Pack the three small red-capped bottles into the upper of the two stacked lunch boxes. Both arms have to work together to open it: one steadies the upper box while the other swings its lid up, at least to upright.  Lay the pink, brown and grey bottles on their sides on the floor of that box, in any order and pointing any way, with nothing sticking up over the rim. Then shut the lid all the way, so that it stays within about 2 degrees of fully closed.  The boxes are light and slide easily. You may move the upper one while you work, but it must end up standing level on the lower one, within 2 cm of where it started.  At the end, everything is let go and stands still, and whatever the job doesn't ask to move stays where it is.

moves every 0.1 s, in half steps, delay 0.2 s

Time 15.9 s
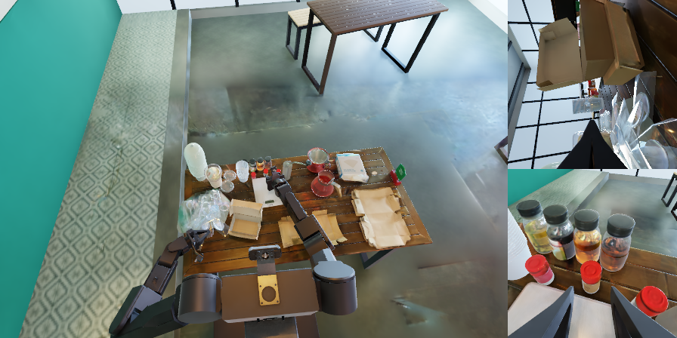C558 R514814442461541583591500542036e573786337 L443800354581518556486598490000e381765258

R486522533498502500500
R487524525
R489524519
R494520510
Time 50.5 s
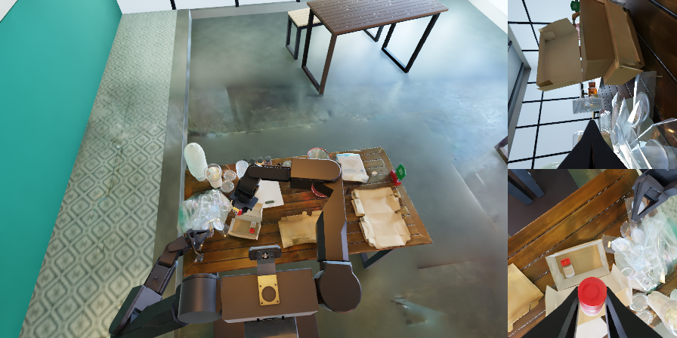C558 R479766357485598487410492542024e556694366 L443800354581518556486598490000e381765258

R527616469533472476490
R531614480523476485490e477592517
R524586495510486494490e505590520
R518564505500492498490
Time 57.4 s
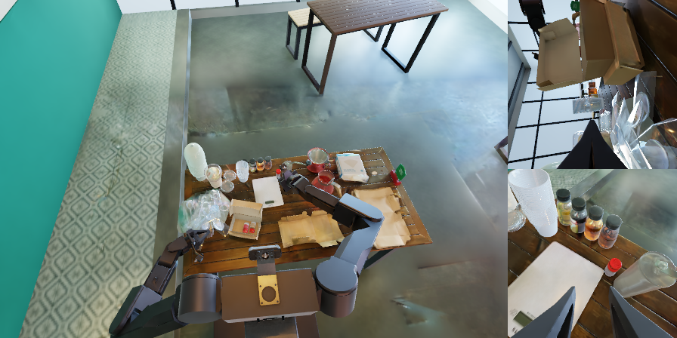C558 R527796426458556571583491555033e607749348 L443800354581518556486598490000e381765258

R490566545509554516500
R486558539509546512500e404582495
R488542535508538508500e414562494
R491540526504534506500
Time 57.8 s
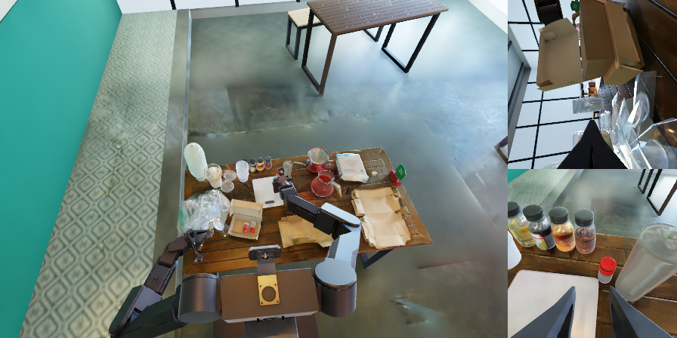C558 R526807433481547586597498523033e593764348 L443800354581518556486598490000e381765258

R495526520504522502500
R493514514502512502500
R494506508500506500500
R490502504
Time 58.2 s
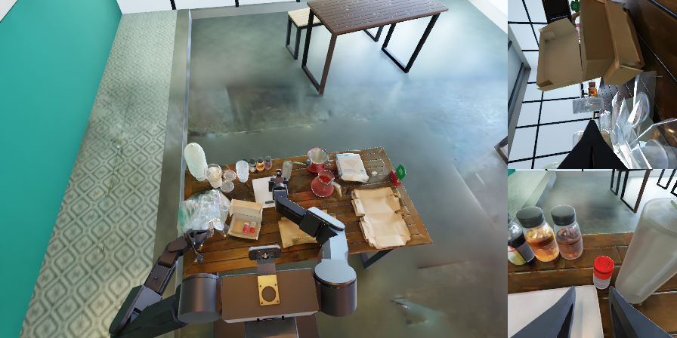C558 R526814438497543590600500503033e581772348 L443800354581518556486598490000e381765258

R486496503
R484494503
R482494503
R482494503
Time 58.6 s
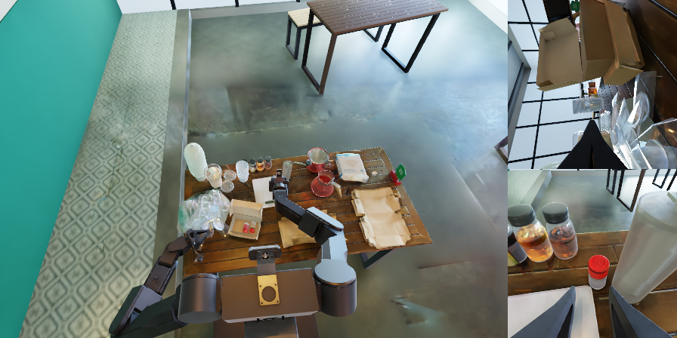C558 R527814438499543590600500501033e580773348 L443800354581518556486598490000e381765258

R486494503
R496494502
R502496504
R502496502
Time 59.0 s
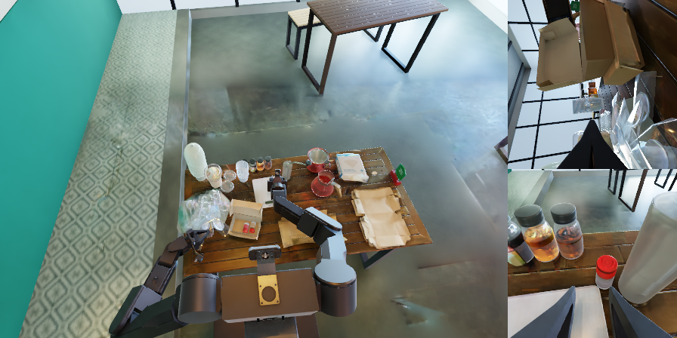C558 R525814438498543590600500502033e578773348 L443800354581518556486598490000e381765258

hold
R500496502
hold
R502500506500508500505
R505502512500514500505
R501508524500524502500
R506510534502532502500
R506512540500526500500
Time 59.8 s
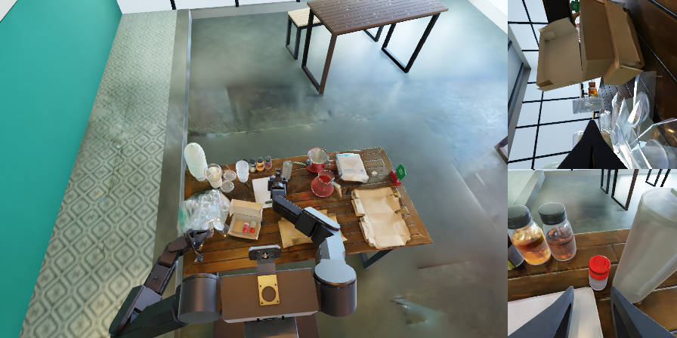C558 R527815440508542590600500491037e574773349 L443800354581518556486598490000e381765258

R510514542498518500500
R522512537498514500500
R522512531498512500500
R509506520500508500500
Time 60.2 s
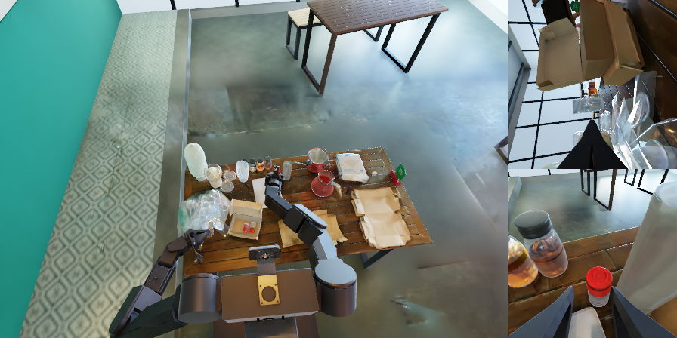C558 R528818447520542588597500478037e562773351 L443800354581518556486598490000e381765258

R503502514
R502498508
R504494506
R500492506
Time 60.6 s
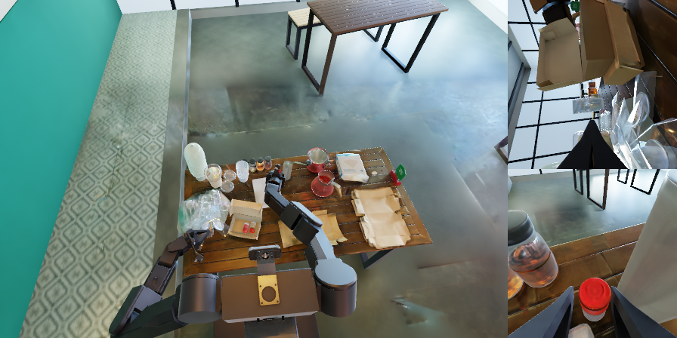C558 R529820449523542588597500475037e559771352 L443800354581518556486598490000e381765258

R500492506
R500492506
R500492506
R500496504
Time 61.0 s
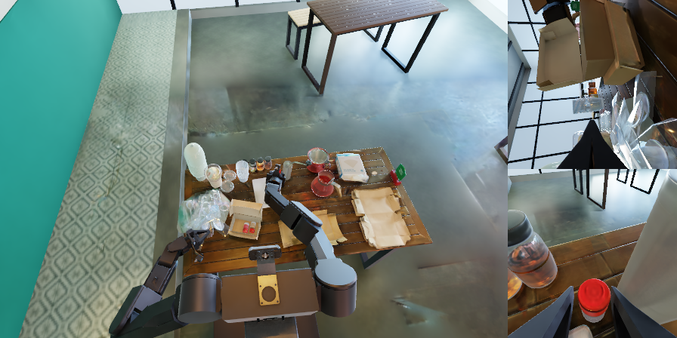C558 R529820449523542588597500475037e559771353 L443800354581518556486598490000e381765258

hold
hold
hold
hold
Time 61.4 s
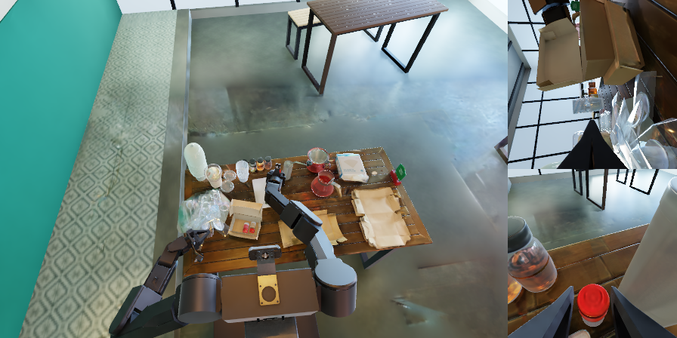C558 R530819450523542588597500474037e559771353 L443800354581518556486598490000e381765258

R500500500500500500474
R500500500500500500474
R498500500500500500486
R498500498500500500487
R498500500500500500487
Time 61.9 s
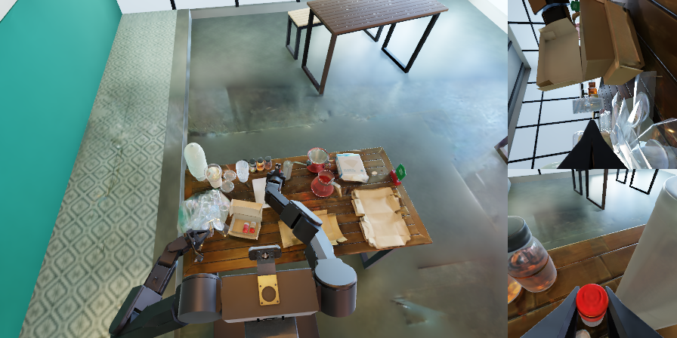C558 R530819450524542588597500474025e558770353 L443800354581518556486598490000e381765258

R498500500500500500487
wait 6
R500488500
R500478500
R496450498500496498490
R492422498502492498490
R475396479504468492490
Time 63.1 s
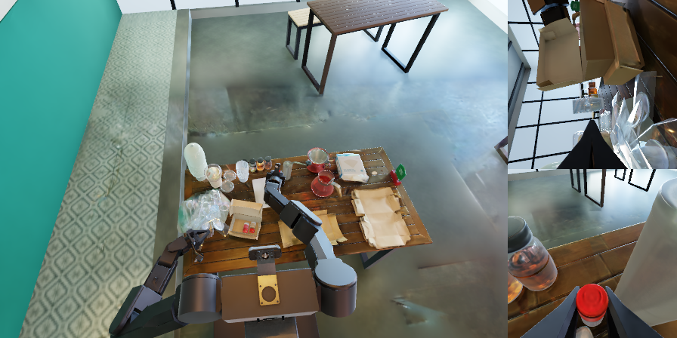C558 R529818448525546585596500472025e561769354 L443800354581518556486598490000e381765258

R452392450497446488490
R438394425497432484490
R432396413499428482490
R425398408499426482490e588434506
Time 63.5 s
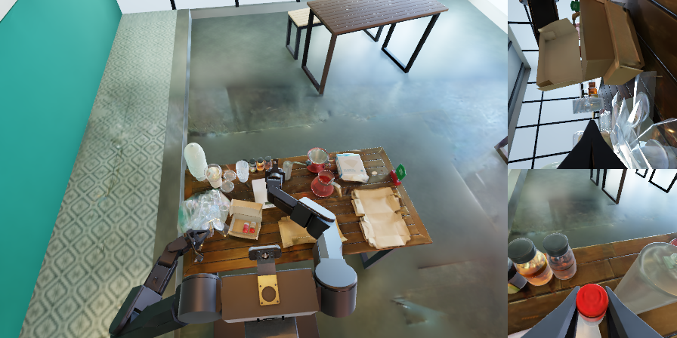C558 R523801440504551586600493500025e576762356 L443800354581518556486598490000e381765258

R427404403499426482490e576432502
R437412403497430482490
R445414405499432480490
R447410406503432480490
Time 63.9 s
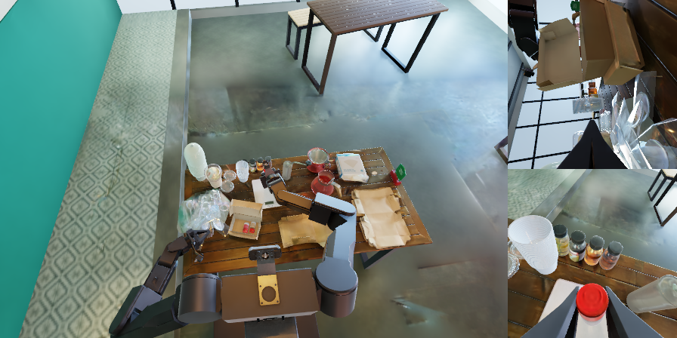C558 R507782423467556576585482549025e591748358 L443800354581518556486598490000e381765258

R447418404503432480490
R451432400499432478490e518436505
R453440400499432478490e506442508
R453454398495434480490
